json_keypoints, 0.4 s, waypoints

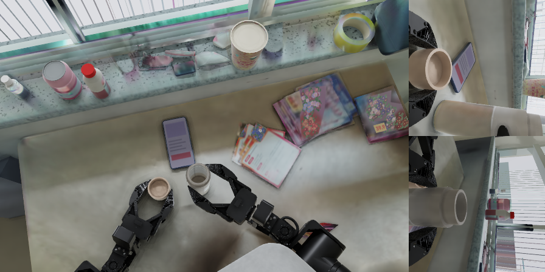R 358 -9 132, 75 65 -12, 66 -75 1, 63. L 377 98 20, 77 -60 -23, -62 -79 0, 62. Camera 190 12 1021, 29 -7 -95, -23 -97 0
{"right": {"points": [268.8, -87.5, 146.9, 330.9, 22.2, 131.5, 385.8, -40.3, 132.4]}, "left": {"points": [284.5, 169.5, 48.0, 351.3, 65.4, 19.9, 401.8, 130.0, 20.2]}}

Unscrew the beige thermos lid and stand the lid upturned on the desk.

{"right": {"points": [266.4, -89.3, 149.3, 321.1, 28.3, 133.3, 389.9, -49.1, 134.2]}, "left": {"points": [281.4, 171.5, 46.1, 341.2, 58.7, 17.5, 405.2, 140.6, 17.5]}}
